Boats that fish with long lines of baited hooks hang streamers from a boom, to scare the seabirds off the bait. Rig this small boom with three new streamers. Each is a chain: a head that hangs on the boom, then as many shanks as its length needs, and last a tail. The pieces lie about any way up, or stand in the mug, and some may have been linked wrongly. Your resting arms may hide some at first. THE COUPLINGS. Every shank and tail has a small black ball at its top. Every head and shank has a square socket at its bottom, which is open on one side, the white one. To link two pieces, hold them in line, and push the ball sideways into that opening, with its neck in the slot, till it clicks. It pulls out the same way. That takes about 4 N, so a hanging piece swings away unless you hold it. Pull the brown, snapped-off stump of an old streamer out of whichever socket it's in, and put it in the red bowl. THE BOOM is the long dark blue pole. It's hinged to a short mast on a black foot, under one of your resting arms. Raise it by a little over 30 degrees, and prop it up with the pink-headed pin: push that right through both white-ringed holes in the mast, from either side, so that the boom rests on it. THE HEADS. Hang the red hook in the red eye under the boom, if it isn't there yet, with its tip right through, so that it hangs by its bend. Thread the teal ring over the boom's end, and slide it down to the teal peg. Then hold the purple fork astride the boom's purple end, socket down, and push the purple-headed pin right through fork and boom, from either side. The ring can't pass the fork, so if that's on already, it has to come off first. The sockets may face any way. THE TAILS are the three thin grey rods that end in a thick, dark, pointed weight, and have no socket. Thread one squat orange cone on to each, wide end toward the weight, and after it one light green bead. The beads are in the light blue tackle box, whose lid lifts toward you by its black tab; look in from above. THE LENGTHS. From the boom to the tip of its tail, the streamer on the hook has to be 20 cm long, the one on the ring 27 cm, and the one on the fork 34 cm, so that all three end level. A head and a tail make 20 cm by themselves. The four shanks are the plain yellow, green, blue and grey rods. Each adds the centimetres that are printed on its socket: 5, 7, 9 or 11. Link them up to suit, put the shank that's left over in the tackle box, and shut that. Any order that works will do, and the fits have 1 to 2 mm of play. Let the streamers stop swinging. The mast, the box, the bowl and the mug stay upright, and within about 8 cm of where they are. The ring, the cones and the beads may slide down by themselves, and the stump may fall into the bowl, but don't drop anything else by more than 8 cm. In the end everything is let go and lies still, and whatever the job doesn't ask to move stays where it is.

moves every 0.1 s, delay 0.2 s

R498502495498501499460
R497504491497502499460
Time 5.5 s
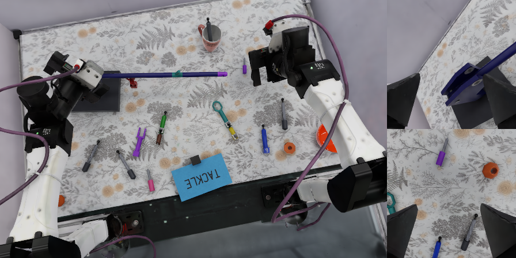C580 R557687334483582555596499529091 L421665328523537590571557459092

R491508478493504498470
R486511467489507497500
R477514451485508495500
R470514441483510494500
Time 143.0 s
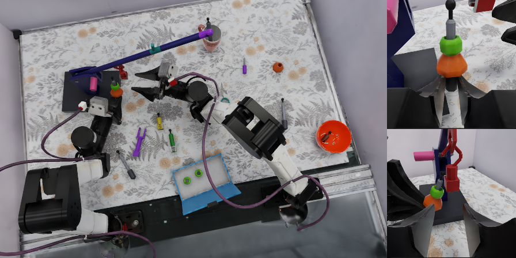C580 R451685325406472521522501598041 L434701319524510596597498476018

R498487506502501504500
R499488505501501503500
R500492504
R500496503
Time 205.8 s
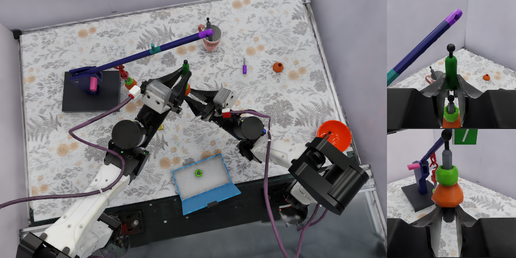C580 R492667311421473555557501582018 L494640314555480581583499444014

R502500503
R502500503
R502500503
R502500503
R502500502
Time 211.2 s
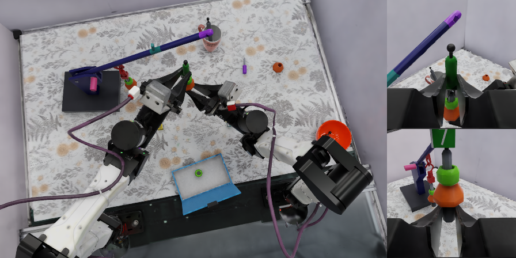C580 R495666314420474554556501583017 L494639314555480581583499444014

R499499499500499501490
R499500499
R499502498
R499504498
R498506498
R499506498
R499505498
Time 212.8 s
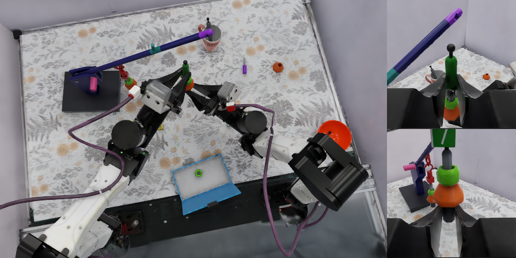C580 R494667315421472554556500583018 L493640314555481581583499444014

R500503498
R499503498
R499503498
R499503499
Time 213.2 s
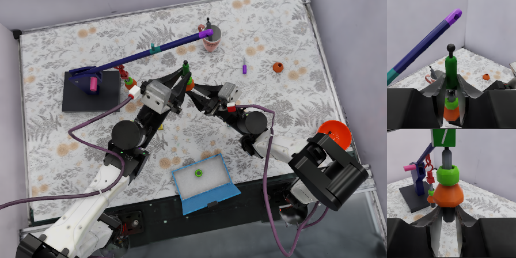C580 R494667314421472554556500583018 L494640314555481581583499444014

R499503499
R499503499
R499503499
R499503499
R499503499
R499503499
R499503499
R499503499
R500503500
R500503500
R500503501499500499518
R500502501500500500518
R500501501500500500517
R500497501 L500503501
R502490499502500502500 L500505501
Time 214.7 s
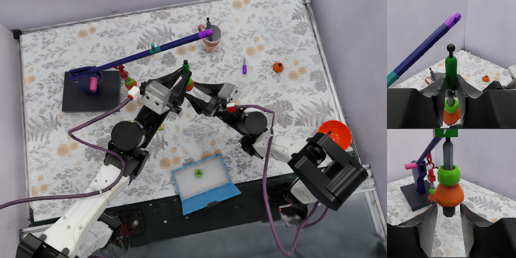C580 R494668314420474554556501583034 L494638314555478581583499444014

R503487497503500503500 L500506501
R508491495502500503500 L500506501
R511495494501501502500 L500506501
R516507494496503498500 L500506501
R520515496491505494500 L500505501
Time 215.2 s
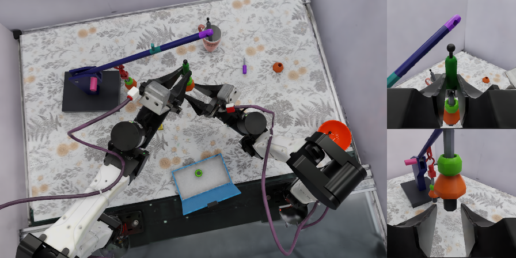C580 R495671313419476554555501583034 L494638314555478581583499444014

R525528497483508488506 L500504501
R528540499475511483506 L500503501
R531543499471513480500
R534544498469515478500
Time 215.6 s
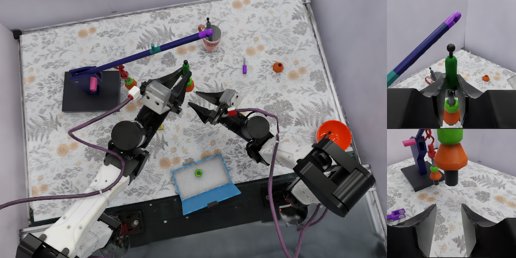C580 R500680309419492558557507582040 L494639314555480581583499444014

R535540495468515477500
R535535494469515477500
R534527494468515477500
R533519494469516477500
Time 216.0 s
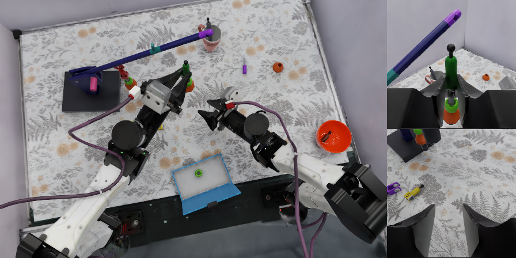C580 R508692305427527563568516572040 L494640314555480581583499444014

R535517491467517476500
R538517488466517475500
R541516486464518473500
R542518485461518471500
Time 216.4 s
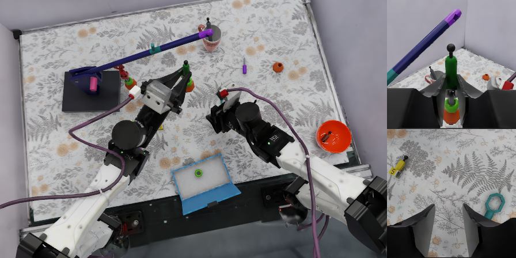C580 R515697303443559557579521558040 L494640314555480581583499444014

R543520484459518469500
R543518482458518468500
R539514485460517470500
R534509489464516472500
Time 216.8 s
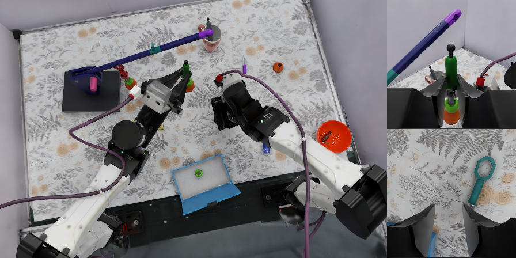C580 R523703300470589535591516538040 L494640314555480581583499444014

R526506497472513478500
R519504503478511483500
R512502508486508489500
R506499513492506493500
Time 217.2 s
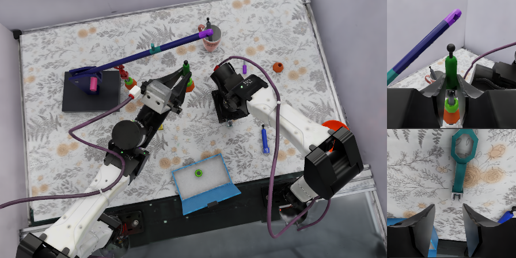C580 R528709301494600507597504522040 L494640314555480581583499444014

R505496509496504496500
R504492506499503498500
R505490503
R505490503
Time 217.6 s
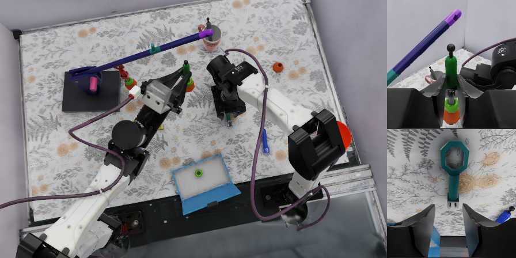C580 R529712303499600501598501519040 L494640314555480581583499444014

R505490503
R505490503
R504490503
R503492503
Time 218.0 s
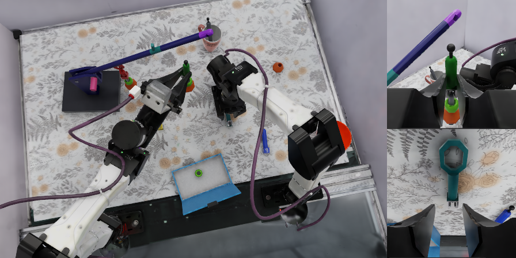C580 R529712303500600500598500518040 L494640314555480581583499444014

R502495502
R501497501
R501497502
R500497502
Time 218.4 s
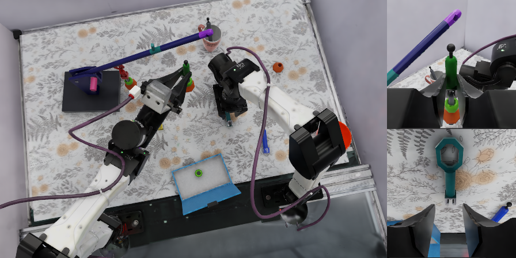C580 R530710303500600500599500517040 L494640314555480581583499444014

R500497502
R499498502
R499498501
R499498501
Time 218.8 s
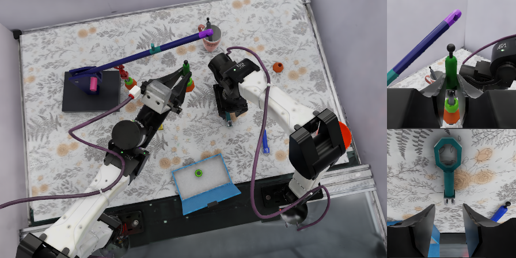C580 R530710304501600500599499517040 L494640314555480581583499444014

R499498501
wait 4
R499502502
R498503503
R497508504502499501500
R496513506502499502500
R497519505
R499525502
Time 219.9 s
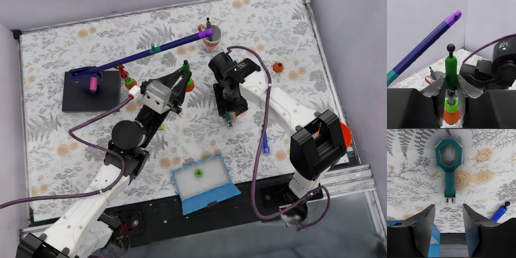C580 R529709305499600502599500517040 L494639314555480581583499444014

R502529497
R505531493496499497500
R506529492495499497500
R507529490494499496500
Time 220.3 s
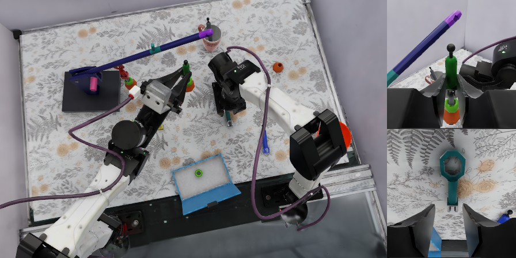C580 R529712306497600505599502517040 L494639314555480581583499444014

R507528489494499496500
R507526489494499496500
R507523491495499496500
R506521491495499496500
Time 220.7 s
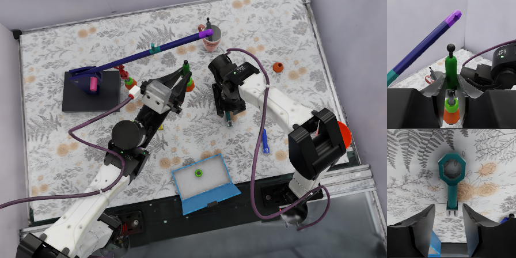C580 R529714306498600505599502517040 L494639314555480581583499444014

R506521491495499496500
R506521491494499496500
R506518491495499497500
R503511494497499498500
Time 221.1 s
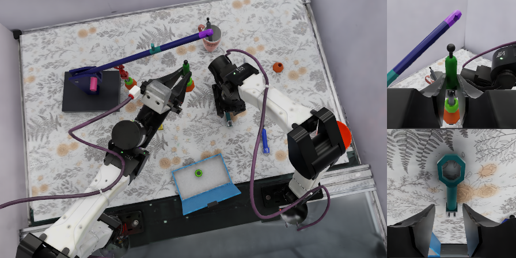C580 R529716305499600503599501517040 L494639314555480581583499444014

R501503498
hold
R499498501
R499498501
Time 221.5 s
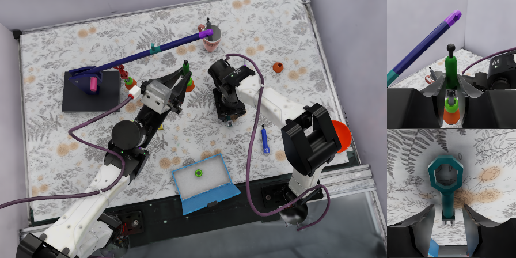C580 R530720304501600500599499517040 L494639314555480581583499444014

R499498501
R499498501
R499498501
R499498501
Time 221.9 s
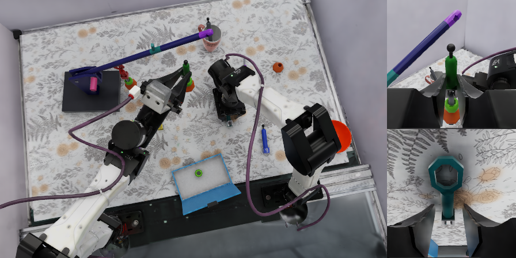C580 R530720304501600501598499518040 L494639314555480581583499444014

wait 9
R499498501
R498498501
R498498500500500500460
R499499500500500500460
R500500498499500500474
R500500498499500500486
R500500498499500500486
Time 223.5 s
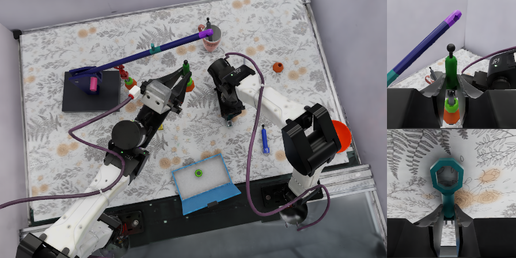C580 R530719304500600501598500518014 L494639314555480581583499444014

R500500498499500500486
hold
hold
hold
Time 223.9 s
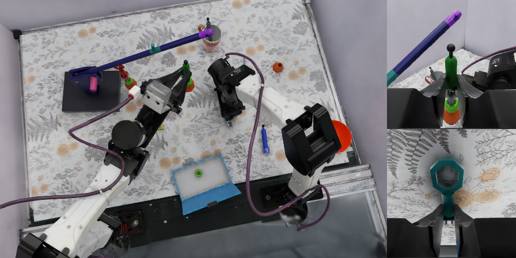C580 R530719304500600501598499518015 L494639314555480581583499444014

hold
R501498498 L500502500
R502496497499500499490 L501504500499500500490
R502489497500499499490 L501502500
R501482497501499500490 L500501500
R495467502508496505490
R489454506515493509490 L500500500
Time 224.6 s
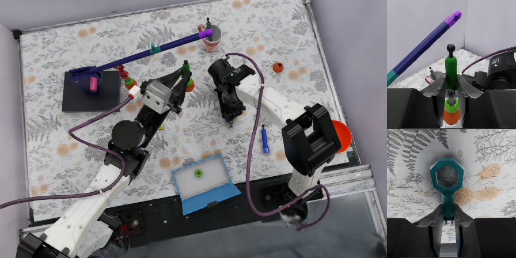C580 R531718303501600499598499518015 L494639314555480581583499444014

R478432511528489517490
R471419514536486522490
R468410510543483526490 L500502500
R467407508547481528490 L500503500
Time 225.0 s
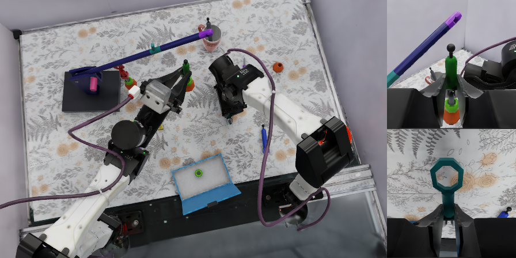C580 R525701304488598517596508526015 L494639314555479581583499444014

R467403504550481529490 L500503500
R466397504552481530490 L500503500
R464390502554480533490 L500502500
R464385501555480534490
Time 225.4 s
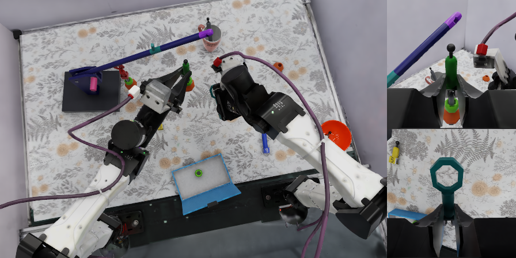C580 R516672301455574550584517551015 L494639314555480581583499444014

R468388497553481534490
R469391492551482534490
R476413490543485529490
R482432489535487525490
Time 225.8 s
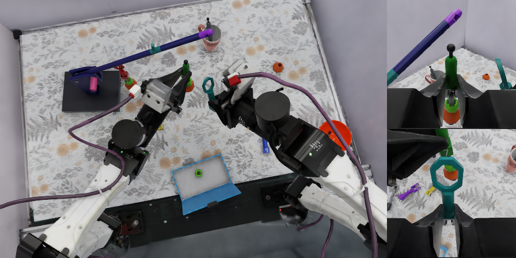C580 R508642299428529563567511573015 L494640314555481581583499444014

R489459493524492517490
R493478496516495512490
R495490497511497508490
R497496498507498506490
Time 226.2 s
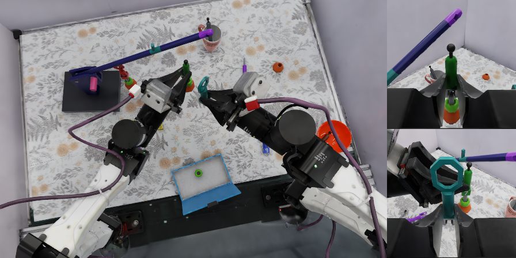C580 R504630296419503559559503581015 L494640314555481581583498444014

R499495499506499505490
R500492499506499505490
R500490499506499505490 L501497498503500499490
R500490499506500505490 L501495496504500498490
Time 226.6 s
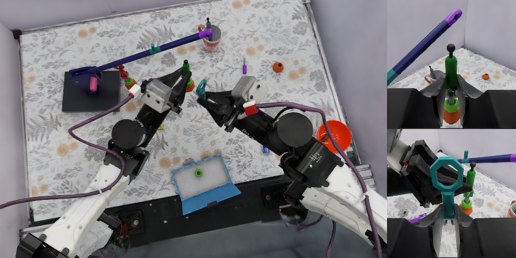C580 R503632296418502557558502582015 L494640314555481581583498444014

R500490499506500505490 L504498495505501497490
R500491500505500505490 L507504493506502497490
R500490500505500505490 L513516489507503497490
R499489500504500505490 L518530486506504497490
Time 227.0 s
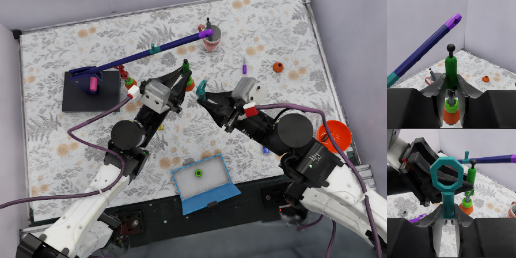C580 R503632295418501557557501582015 L494637314555476580583499444014

R499490501503500504490 L527545483504507498490
R500493500502500503490 L532550479503509499490
R500497500 L537551474500514501490
L541550469498518503490
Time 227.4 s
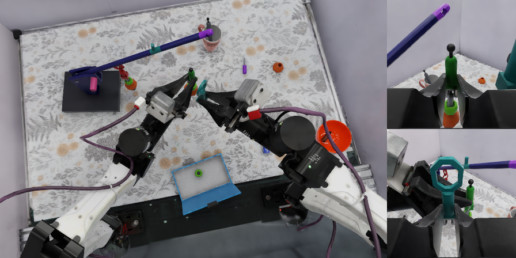C580 R503629296418495557557500582015 L500647311559473577579499439014

R500502500 L540542465496523505490
R500503500 L539537460494527506490
R500503500 L530522459493528506490
R500503500 L523513459492528506490
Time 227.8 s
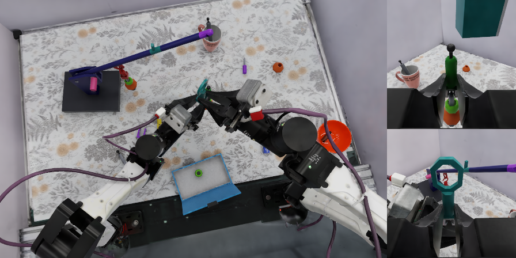C580 R503629296418494557557500582015 L509658305569477568570499429014

R500503500 L510500464493525505490
R500503500 L499483468496521503490
R500503500 L489473478500514500490
R500502500 L486470485502510499490
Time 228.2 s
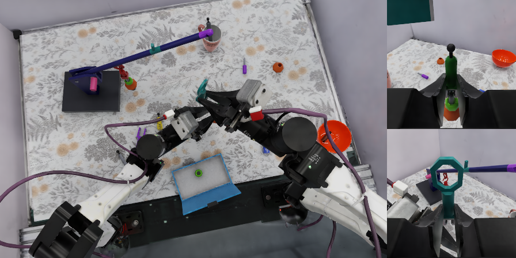C580 R503629296418494557557500582015 L515659295585483549549497413014

R500502500 L488479490502506499490
L489488495501503500490
L494497496
L498501497
